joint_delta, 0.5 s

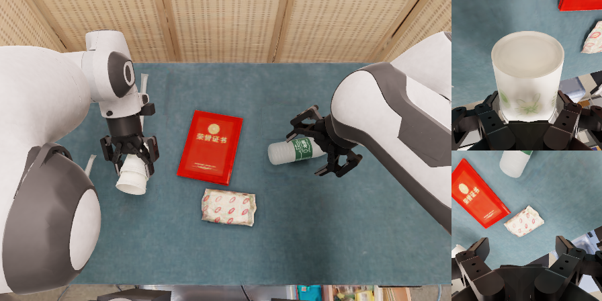R joints 17 -19 -15 -144 21 118 -11, 393 -158 266, -12 40 -91, -69 -69 -21, 85. L joints -17 20 20 -122 -11 95 -28, 371 235 134, -70 -13 -71, -4 -98 21, 71. Camera 157 2 874, 36 1 -93, 6 -100 1

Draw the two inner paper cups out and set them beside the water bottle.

R553658455583670477152500 L524510516502346516353500
